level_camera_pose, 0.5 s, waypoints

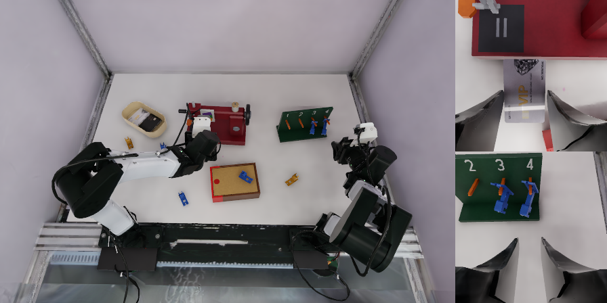R 379 759 444, -11 25 96, 99 0 12, 24. L -99 805 455, 5 61 79, 100 0 -7, 53. Camera 874, -1 88 48, 100 1 0
R595690361489525596599500512024 L475701364505561579600500493053

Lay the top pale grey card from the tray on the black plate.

R595690361489526596599500512023 L477699375507530595600500493050
